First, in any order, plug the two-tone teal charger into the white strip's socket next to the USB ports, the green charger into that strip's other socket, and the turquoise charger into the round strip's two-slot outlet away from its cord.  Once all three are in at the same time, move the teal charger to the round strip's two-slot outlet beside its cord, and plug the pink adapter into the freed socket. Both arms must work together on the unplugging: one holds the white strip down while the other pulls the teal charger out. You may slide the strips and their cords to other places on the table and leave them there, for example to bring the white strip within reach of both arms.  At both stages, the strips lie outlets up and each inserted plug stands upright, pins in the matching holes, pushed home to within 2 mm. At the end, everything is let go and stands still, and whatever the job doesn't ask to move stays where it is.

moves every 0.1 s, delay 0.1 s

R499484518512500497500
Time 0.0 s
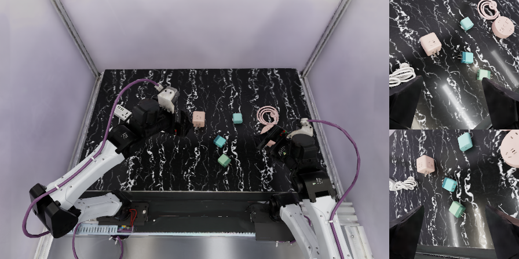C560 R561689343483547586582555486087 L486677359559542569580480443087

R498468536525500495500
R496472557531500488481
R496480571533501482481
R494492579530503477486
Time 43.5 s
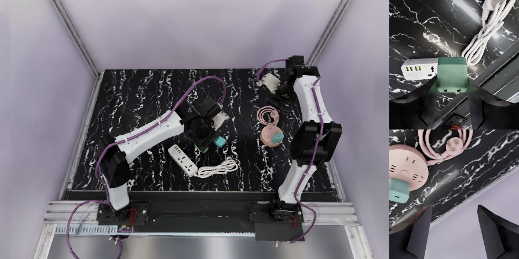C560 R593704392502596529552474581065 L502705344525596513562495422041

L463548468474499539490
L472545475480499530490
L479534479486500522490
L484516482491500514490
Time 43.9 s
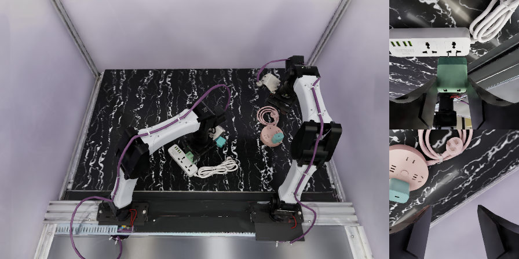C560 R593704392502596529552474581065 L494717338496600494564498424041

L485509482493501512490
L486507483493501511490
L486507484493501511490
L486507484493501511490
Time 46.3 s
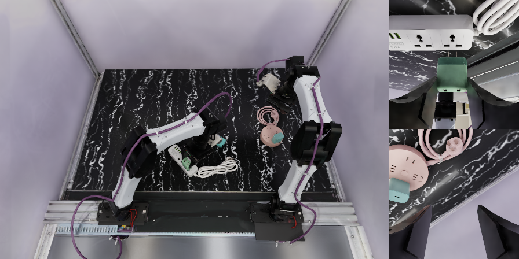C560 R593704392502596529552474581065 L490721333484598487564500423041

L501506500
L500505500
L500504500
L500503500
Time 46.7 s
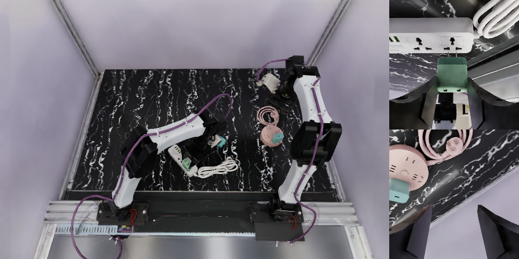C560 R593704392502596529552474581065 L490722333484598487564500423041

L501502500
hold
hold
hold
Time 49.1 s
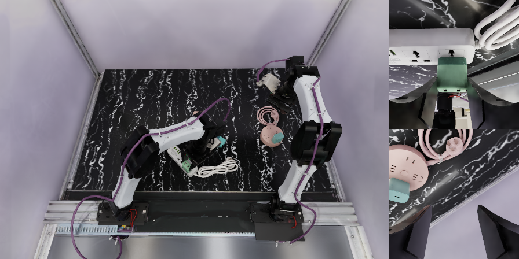C560 R593704392502596529552474581065 L489728333485598487565500424041

L513525510502500497490
L508516506501500498490
L504508502500500499490
L502505501
L501502500499500500490
L501502500
L501502500
L502503501
L502503501
L502503501
L502503501
L502503501
L502503501
L502503501
L502503501
L501502501
L501502500
L501502500
L500502500
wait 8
L500500500
L500500500500500500517
L500500500500500500517
L500500500500500500515
L498495499
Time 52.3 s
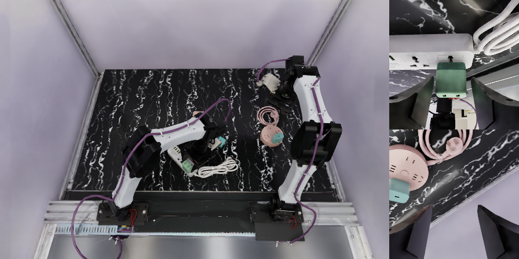C560 R593704392502596529552474581065 L491730333486598487565500424056

L497492499
L497492499
L497492499
L497493499
L497493499
L498483500
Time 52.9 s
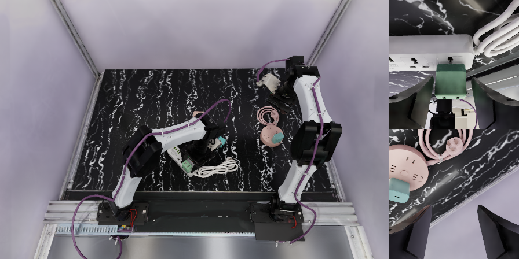C560 R593704392502596529552474581065 L490730333485598487565499424056

L499474500
R489496506503500501500 L500464501
R477492511506500503500 L501457502
R450496513509500508500 L509462517506495490500
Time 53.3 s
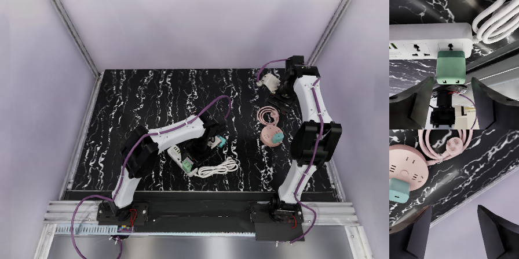C560 R592704392502596529552474581065 L490723333486598487565499424056

R425500513512500513500 L516469531510489481500
R406509505511500518500 L515478551514479470460
R398514495509500521500 L515483568517471462460
R399516487507502524500 L506486578519466457460
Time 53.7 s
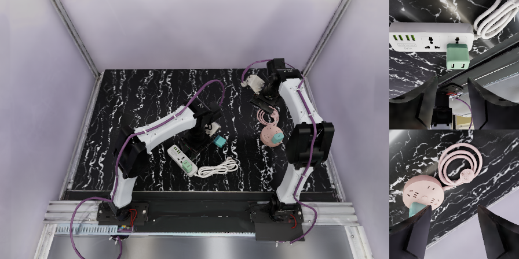C560 R572707393493594534552474582065 L491713341503600494573494432032

R401517482506503525500 L500487583520465454482
R405521472503503525500 L491485584524466453489
R408523465501502525500 L485480586528468452500
R421523463499502523500 L474480572528471455500
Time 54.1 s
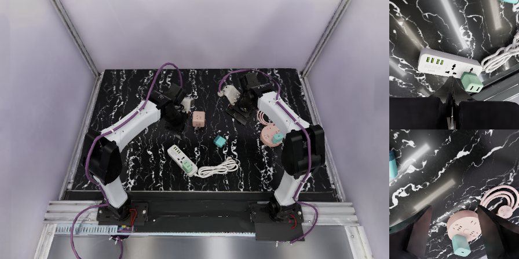C560 R547715386479592534554482582065 L483712359532594514588476458000

R432522463497502520500 L465480560528473458500
R453518472496503515500 L466487539523479466500
R468516478496503511500 L471492526519484472500
R481507488498503509500 L486498515513491480500
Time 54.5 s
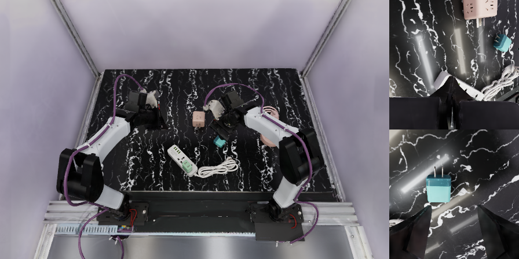C560 R527726372466590528556496583065 L465713372551572547585450485000

R488502494500502507500 L494504508508496486500
R490497498501501506500 L502499509506499491500
R490495499501500505500 L505495510507501494500
R491495498501500505500 L506491512507501495500
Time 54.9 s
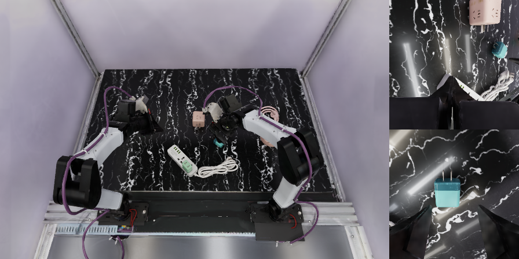C560 R525728370464589527558499581065 L461716372554565553580441490000

R491495497501499504500 L505492511507501496500
R492496498501499504500 L504493510506501496500
R494496498 L504494509506501497500
R497498499 L503494509505501497500
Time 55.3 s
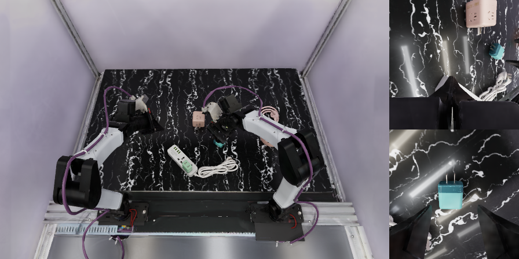C560 R523727370461588528558500582065 L461715373556563554579440489000

L502496508504501498500
L501497506
L501500503
L500502501
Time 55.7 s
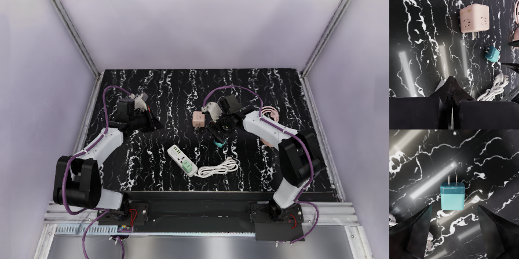C560 R522727370460587528558501582065 L462713374558559556578439485000

L500503500
L500504500
L500503500
L500502500
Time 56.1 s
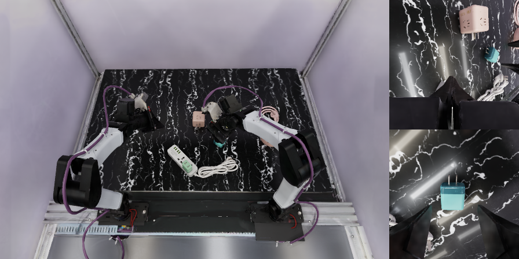C560 R522727370460587528558501582065 L462714375558559556577438485000

hold
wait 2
R499510500500502499500
R496519500500505499500
R496528500500505499500
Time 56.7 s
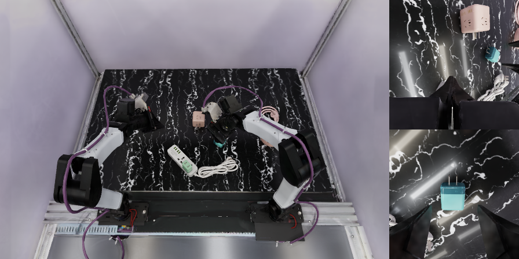C560 R522727369460587528558501582065 L462714375558559556577438485000

R498532503501504499500
R500529507501503499500
R501526508501503499500
R501517509501503499500
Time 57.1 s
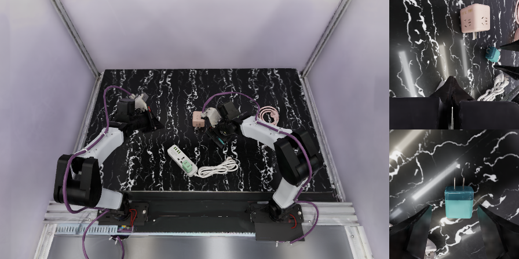C560 R521734367460587528559502581065 L462714375558560556577438486000

R501511508501502499500
R502509507501502498500
R503509505500502498500
R503510504500502497500
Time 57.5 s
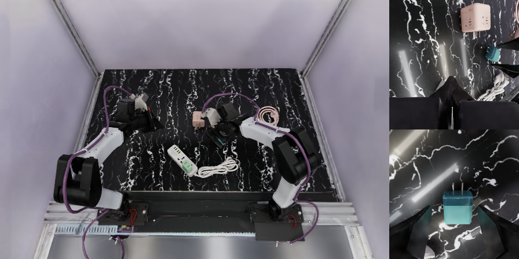C560 R521736368459586529559501581065 L462714374558560556577438486000

R504510504499502497500
R504509503499502497500
R503505502
R501500502
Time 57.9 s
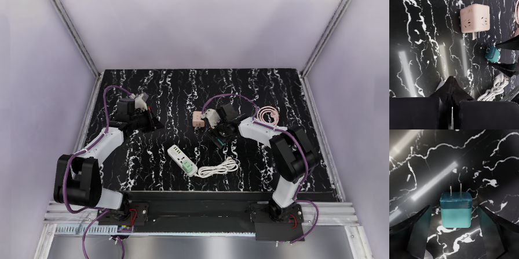C560 R521738369461588529560501580065 L462714375558560556577438486000

R500498502
R499498502
R499498502
R499498502
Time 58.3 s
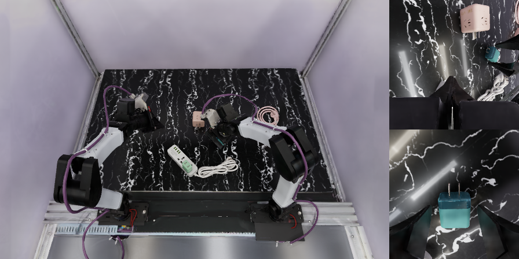C560 R522739369462588529561500579065 L462714375558560556577438486000

R499498501
R499498501
R499498501
R499498501
R499498501
R499498501500500501460
R499498501500500501460
R499498501500500501471
R498498501500500501485
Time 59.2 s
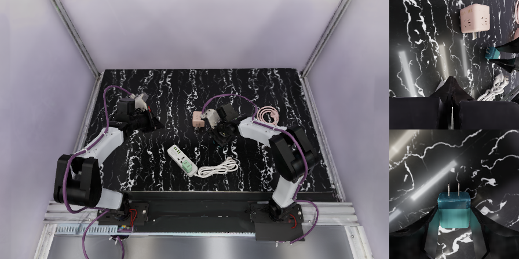C560 R522739369462588529561500579041 L462714375558560556577438486000

R499487501500501501485
R500477502500502501485
R508469505497514499490
R517466505493525498490
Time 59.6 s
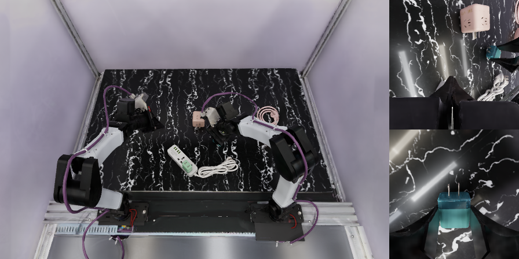C560 R521737370462587530561500579041 L462714375558560556577438486000

R530468508491540496490
R540472510489552494490
R546481510489559494490
R548488510490563493490
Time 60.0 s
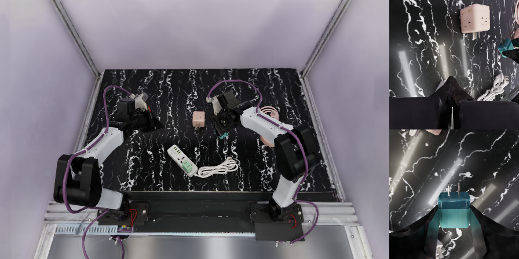C560 R526726376473589536584504553041 L462714375558560556577438486000

R549501511492565493490
R550511511493566493490
R551519515497566493490
R551522519502565493490
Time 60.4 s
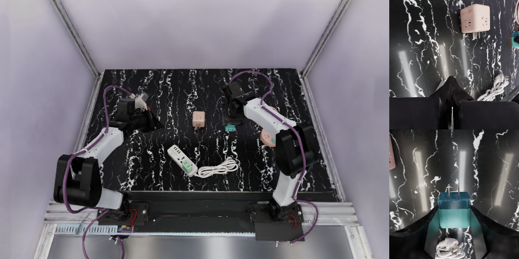C560 R537724382498592540600504497041 L462714375558560556578438486000

R546524522506559493490
R542526522509553493490
R535526513506540492490
R529525505504529492490
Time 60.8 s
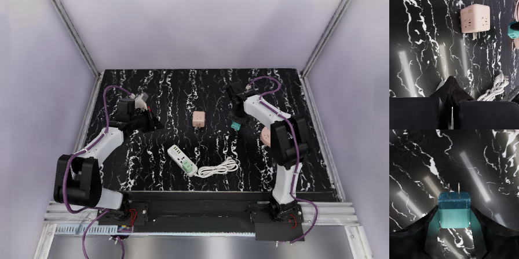C560 R547731388522591536584501446041 L462714375558560556578438486000

R522520502503517493490
R517517500502510494490
R515514497501506494490
R516514494498504494490
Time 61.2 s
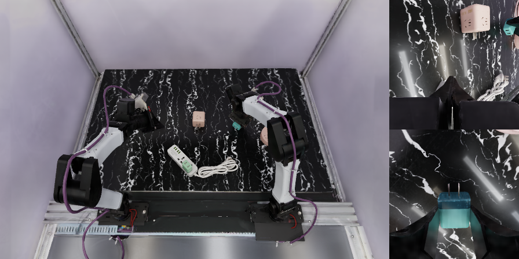C560 R550735390529589536574503433041 L462714375558560556578438486000

R516512492497504493490
R516511492497503493490
R515510491497503493490
R515509491497502494490
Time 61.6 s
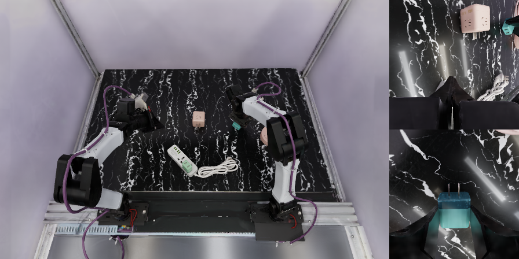C560 R550736391530588536573504432041 L462714375558560556578438486000

R513509492497502494490
R510507494498501496490
R505504497498501497490
R502501497
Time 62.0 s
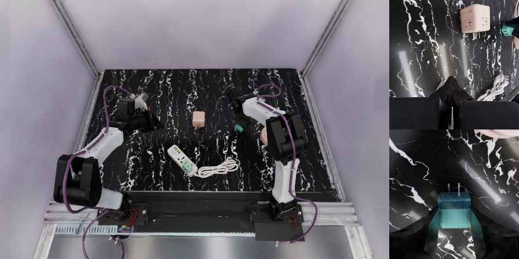C560 R553738389534588534572499430041 L462714375558560556578438486000

hold
hold
R500499499499500500525
R500499499500500500525
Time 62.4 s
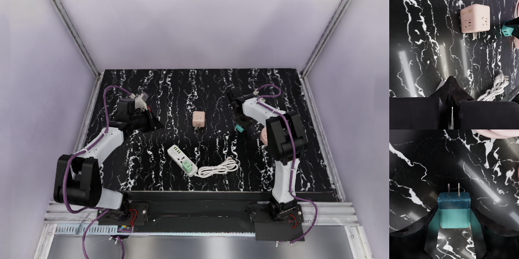C560 R554739389535587534571499430042 L462714375558560556578438486000

R499499500500500500522
R499498501
R498499501
R498498501
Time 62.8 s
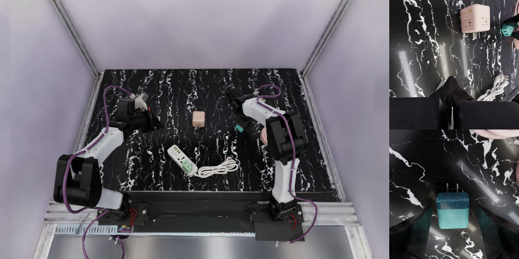C560 R554739389536587533571498430065 L462714375558560556578438486000

R498498502
R498498502
R498498502
R498494501505499497500
R497490501510499492500
R498486499517500484500
R496482497523499479500
R496478499529500476500
R499475505533501475500
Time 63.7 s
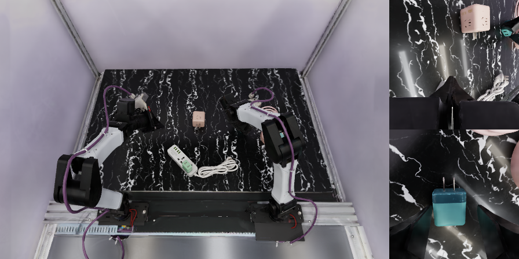C560 R553739386547578542572493431065 L462714375558560556578438486000

R502479508535502475500
R503483507535502475500
R503486506530502479500
R502489506526502483500
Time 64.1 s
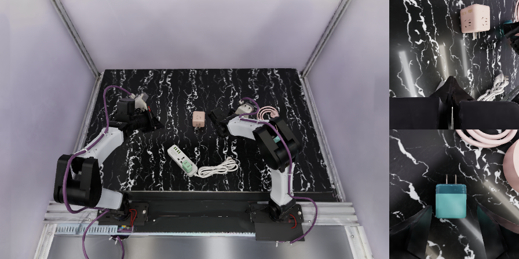C560 R552736386561551560573493432065 L462714375558560556578438486000

R504496506518503488500
R505502503512502492500
R504502501506501495500
R503501498504500496500
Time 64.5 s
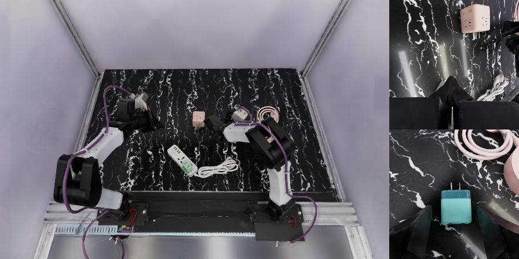C560 R552736388567534566571498430065 L462714375558560556578438486000

R502500497502500496500
R503501496501500496500
R503502495500500496500
R502502495500500496500
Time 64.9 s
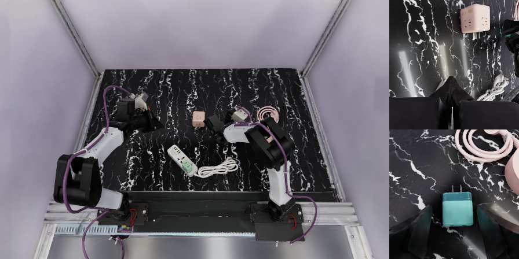C560 R552735388567532567570500429065 L462714375558560556578438486000

R502502495499500497500
R501502496
R501501498
hold
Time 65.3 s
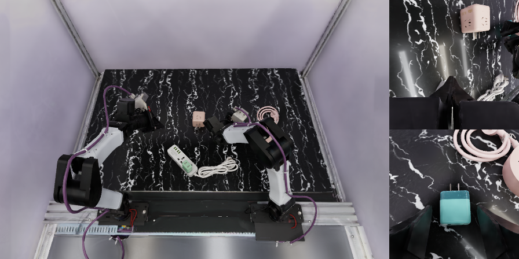C560 R552736388568530567571498429065 L462714375558560556578438486000

hold
hold
R501501499499500500460
R501500499499500500460
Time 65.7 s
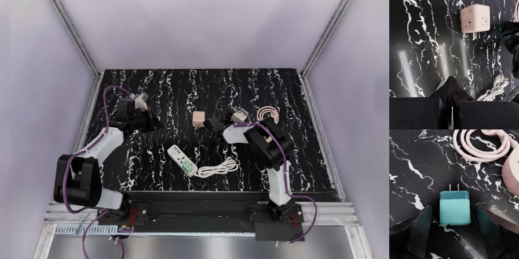C560 R552736387568530567570498429059 L462714375558560556578438486000

R501501499499500500472
R501501499500500500485
R500491500500499500485
R499482500499499500485
R484474503495496507490
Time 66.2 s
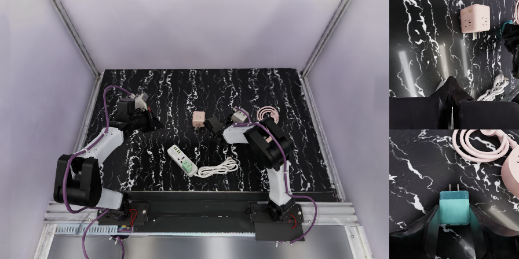C560 R552736387568530567570498429041 L462714375558560556578438486000

R468466508492494514490
R441459508486490527490
R420457502481488537490
R413463481473488542490
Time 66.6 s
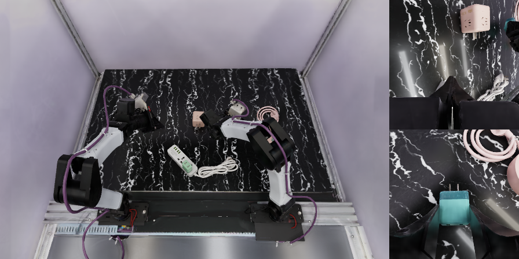C560 R544729390562542567574497433041 L462714375558560556578438486000

R413471462466490543490
R418479443461493542490
R422485431457496541490
R426493421454499538490
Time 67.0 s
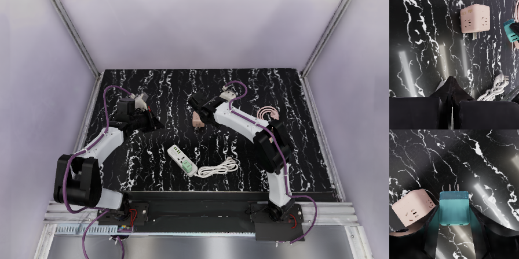C560 R519717385532575558580512441041 L462714375558560556578438486000

R427497416451501536490
R428497414450504533490
R428493416449506532490
R432497428455507529490
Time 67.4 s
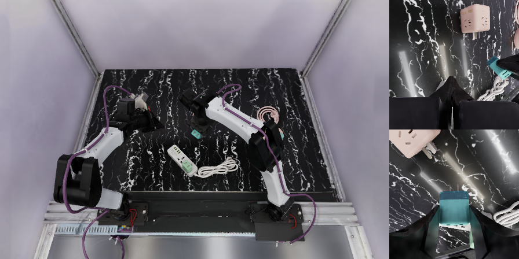C560 R499718366505597522577511437041 L462714375558560556578438486000

R436500440460508527490
R455503456469507520490
R469503468477506514490
R480497480485505510490
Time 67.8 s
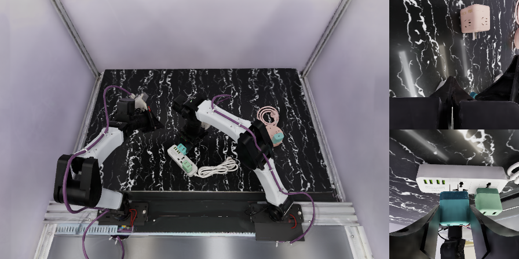C560 R485723350488599490572501430041 L462714375558560556578438486000

R485494487490504508490
R487493491493503507490
R488494492494502507490
R488494493495501507490
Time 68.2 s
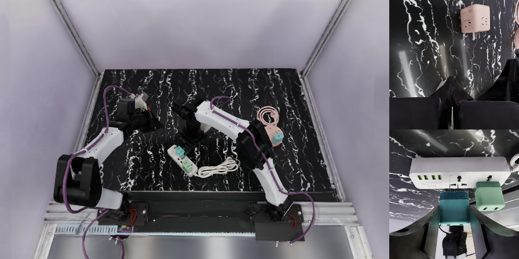C560 R484723348486598484570499429041 L462714375558560556578438486000

R488494493495501506490
R489493494496501506490
R492494495496501505490
R494496497498501503490
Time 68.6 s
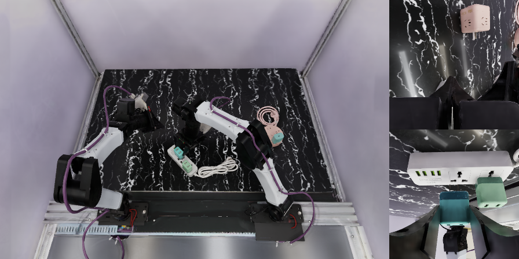C560 R482723347482597481570499428041 L462714375558560556578438486000

R497497499
R499498500
hold
hold
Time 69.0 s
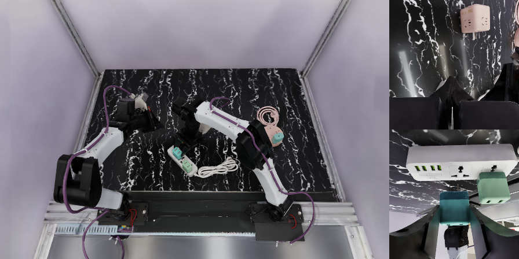C560 R481722346480596479569499428041 L462714375558560556578438486000

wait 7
R501502499
R502506496
R503508495
R505509493
R504504495
R502499498
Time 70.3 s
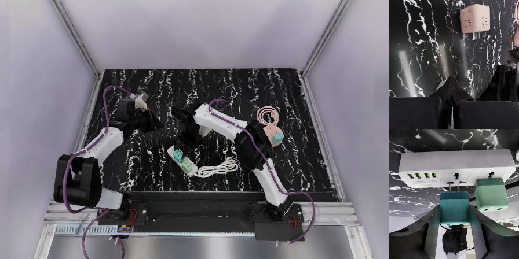C560 R481726344482596478569497428041 L462714375558560556578438486000

R502496499503500501490
R502497498
R503497498
R504497499
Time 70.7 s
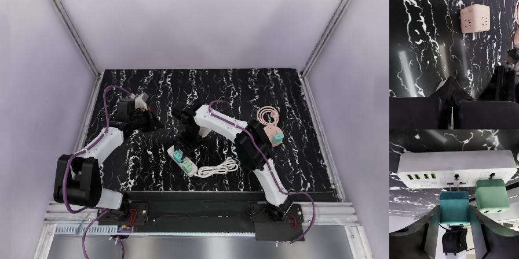C560 R481726344481596478569497428041 L462714375558560556578438486000

R504497499
R504497499
R504497499
R504497499
